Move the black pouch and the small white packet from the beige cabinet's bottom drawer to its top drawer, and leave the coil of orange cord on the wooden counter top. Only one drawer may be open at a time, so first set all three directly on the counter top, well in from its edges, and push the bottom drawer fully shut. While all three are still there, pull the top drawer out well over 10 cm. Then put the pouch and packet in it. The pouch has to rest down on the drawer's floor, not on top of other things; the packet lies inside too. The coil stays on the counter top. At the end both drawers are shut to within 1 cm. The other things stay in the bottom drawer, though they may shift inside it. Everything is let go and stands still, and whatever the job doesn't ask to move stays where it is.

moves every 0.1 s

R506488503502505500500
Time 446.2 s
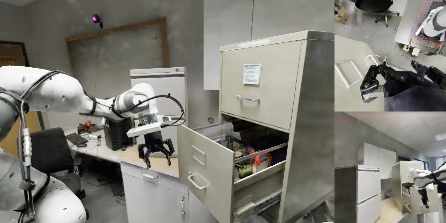C515 R486601403516594469406524524087e392523340

R511477506505511500500
R523453512510521501500
R532435516513530502500
R540422520515536504500
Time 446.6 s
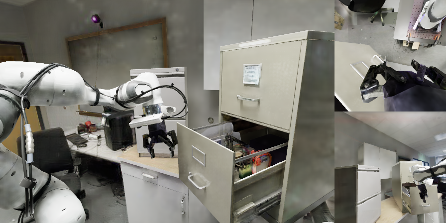C515 R491589406513596476413522543087e394522342

R545417524516539504500
R550418527516539505500
R553420529516539505500
R557430530514536505500
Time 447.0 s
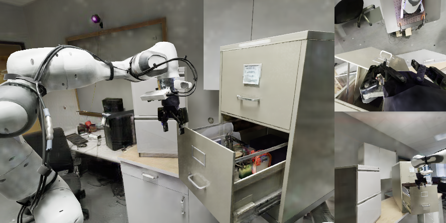C515 R504565412505599491435510575087e404520352

R560439530513533505500
R559465527508524505500
R557488523505515504500
R549516519501509504500
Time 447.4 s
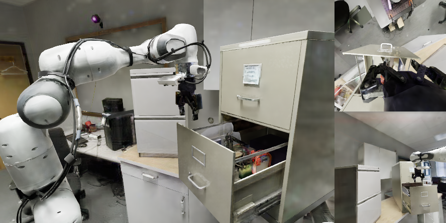C515 R520555418502600500453501588087e417520363

R540535515500505503500
R526545511500503502500
R515549507501502501500
R499538500502502501500
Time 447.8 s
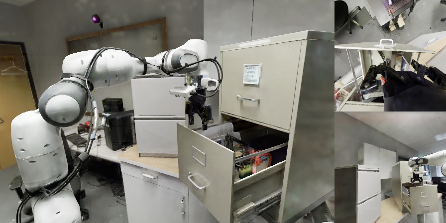C515 R528569421500600498455502589087e424521368

R486526494503502501500
R477511489503502500500
R471502486503502499500
R465498484503502499500
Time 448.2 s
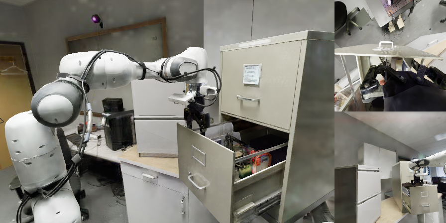C515 R525574419498600498455501589087e421521366

R460498482503502498500
R456499481
R445500475
R430501468
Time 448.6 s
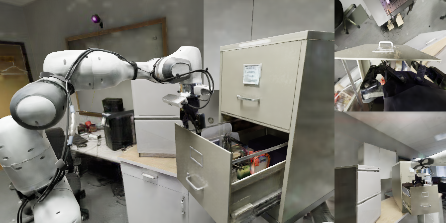C515 R520573417502600502456499590087e413519359

R419501462498500503500
R412501459498500503500
R407501457498500503500
R415501460498500503500
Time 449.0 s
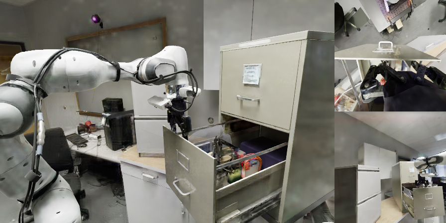C515 R505573410502600503456498590087e401520350

R424501464498500502500
R442501472497500502500
R458501479497500502500
R471502485497500502500
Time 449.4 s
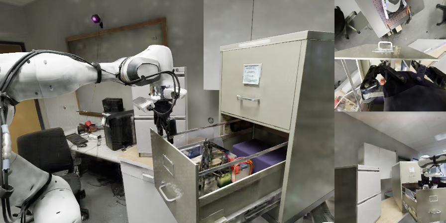C515 R493572404501600503456498590087e391522342

R480502489497500501500
R484502491497500501500
R485502491497500501500
R485502491497500501500
R485502491497500501500
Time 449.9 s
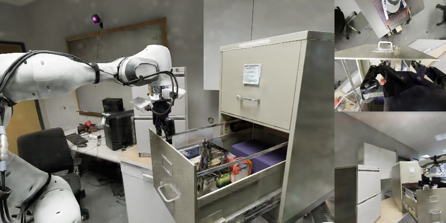C515 R492572404501600503456498590087e390523341

R485502491497500502500
R485503491497500502500
R485503491498500502500
R485503491498500502500
R485503491498500502500
R485503491498500502500
R486503491498500502500
R499494497497500502500
R512486503
R540484510497502499494
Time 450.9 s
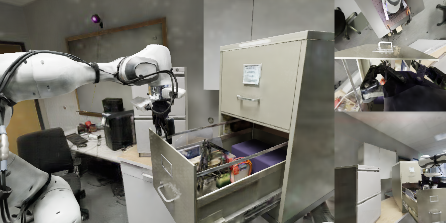C515 R493571404501600502457498590086e392522342

R567483516498503496494
R591494518498505492487
R606507516498507489492
R612516514498507488487
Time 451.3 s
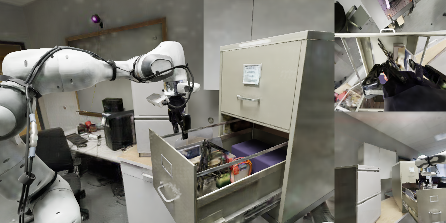C515 R513570409509600502461501592072e402520350

R611520513499507487494
R610520513501505486490
R608520512503503484500
R605524513507498484495
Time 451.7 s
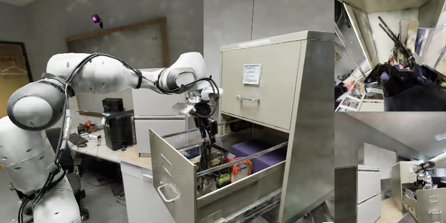C515 R541577413523597504467504594062e417520361

R602528513510494483500
R588536514510493487500
R576542513508493489500
R556540511505495493500
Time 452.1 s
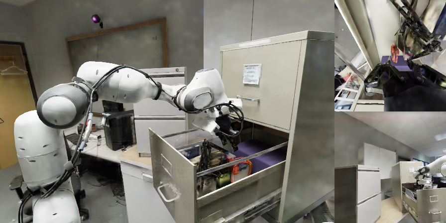C515 R564589416534593514462500593061e428522368

R542535511503497495500
R528520507502498497500
R520507505501498498500
R515498502
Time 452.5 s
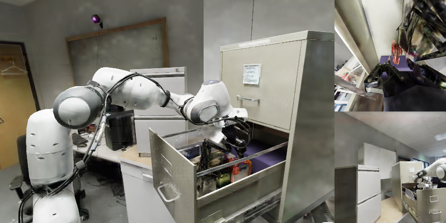C515 R570597418536592515461500592061e433525372

R513494500501498498500
R512495500
R511497499
R509499499
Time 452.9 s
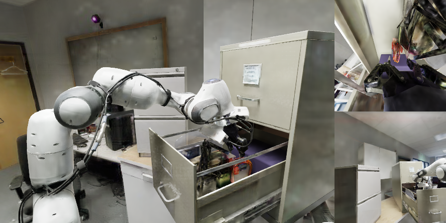C515 R571596418536592516460500592061e434525372

R507501500
R505502501
R503501501
hold
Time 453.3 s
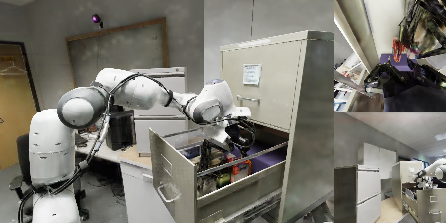C515 R573596418537592516460500591061e435525373

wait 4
R498500500
R498500500
R498500500
R498500500
R503513503
R508527506
R511534507
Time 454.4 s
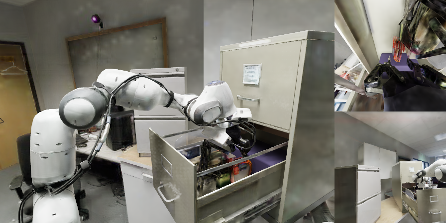C515 R574599419537591517460500592061e437526373

R512537508
R511532507
R509526506
R506516505
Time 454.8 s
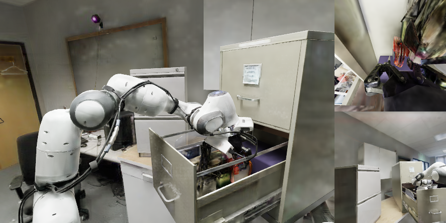C515 R577608421537592516460500592061e441528376

R503508503
R502503503501500500460
R501501503501500500460
R501501502501500500460
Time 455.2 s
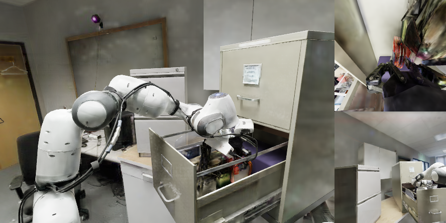C515 R577609421537591516460500592043e441529377

R501501502500500500460
R501501502500500500462
R500501502500500500471
R500502501500500500475
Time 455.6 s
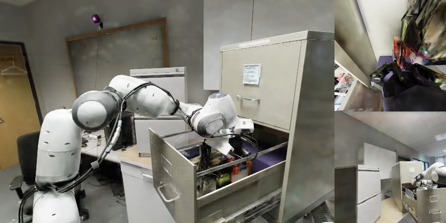C515 R578609421537591517460499592025e441529377

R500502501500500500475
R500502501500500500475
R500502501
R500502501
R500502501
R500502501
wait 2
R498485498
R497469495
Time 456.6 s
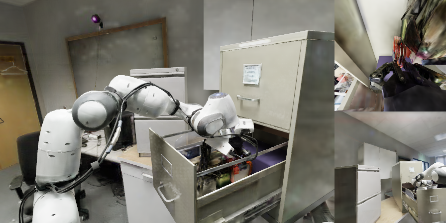C515 R578609421537591517460499592024e441529376

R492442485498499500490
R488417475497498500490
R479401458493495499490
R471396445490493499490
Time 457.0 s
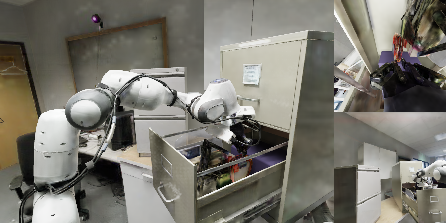C515 R577592418537591516457502590018e438527373

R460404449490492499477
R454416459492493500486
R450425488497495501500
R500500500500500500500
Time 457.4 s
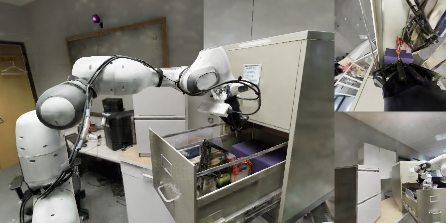C515 R567567410538591515451506587000e428522367

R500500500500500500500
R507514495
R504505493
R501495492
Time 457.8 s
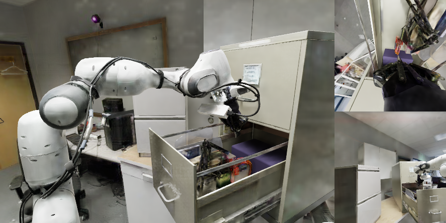C515 R568571412537592514451506587000e429523367

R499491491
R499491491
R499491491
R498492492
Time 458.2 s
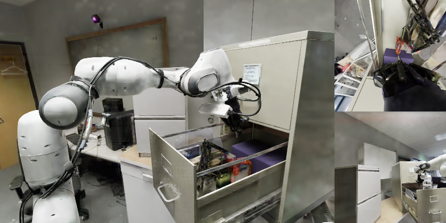C515 R568570410538592514452506587000e429523367

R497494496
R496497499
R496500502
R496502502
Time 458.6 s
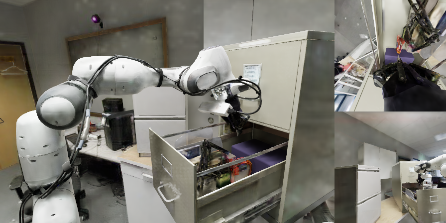C515 R568568410538591514452506587000e428522367

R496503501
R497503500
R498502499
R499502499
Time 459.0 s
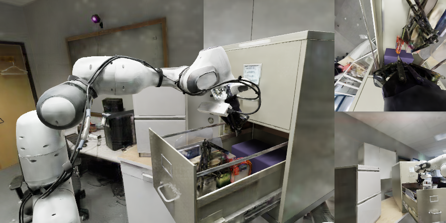C515 R568568410538592514452506587000e428522367

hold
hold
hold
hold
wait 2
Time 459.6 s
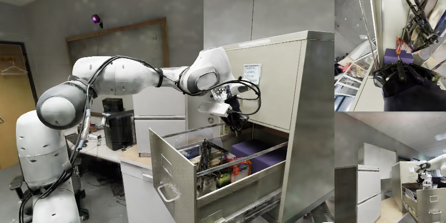C515 R568569410537592514452506587000e428522367

R506507500500501501518
R512516499500501502518
R519525500500502503535
R526532501499502504525
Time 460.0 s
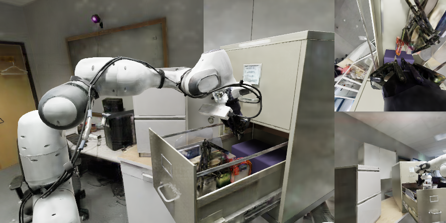C515 R568573409535593515452504588026e430523368

R530541507498503505535
R534546512498503506525
R531550521498502507522
R527552528499502507511
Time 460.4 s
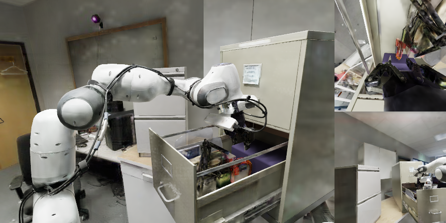C515 R573587413529595513454502589060e437526373

R521544527499502506500
R516534525499502505500
R513518517500502503500
R511507511500503502500
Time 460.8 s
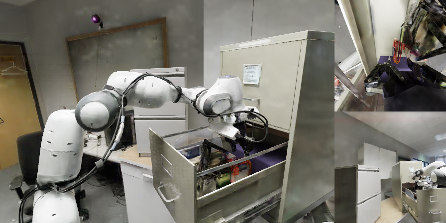C515 R575597419524596512453500588061e444530377

R509500506500503501500
R508498504500503501500
R508499503500503501500
R508501503500503501500
